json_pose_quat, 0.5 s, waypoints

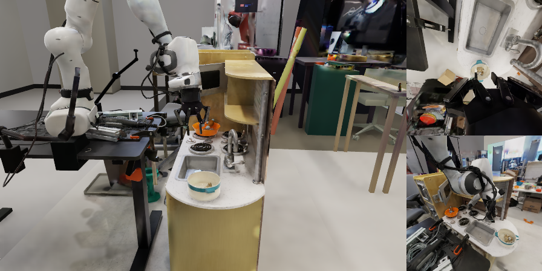R 543 -190 210, 11 -19 -97, 95 30 5, 44. Camera 664 -1162 564, -8 93 -35, 100 9 0
{"arm": {"position": [0.543, -0.190, 0.210], "rotation": [0.104, 0.589, 0.800, -0.045], "gripper": 0.044}}

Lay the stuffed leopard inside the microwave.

{"arm": {"position": [0.594, -0.289, 0.085], "rotation": [0.118, 0.577, 0.808, -0.034]}}
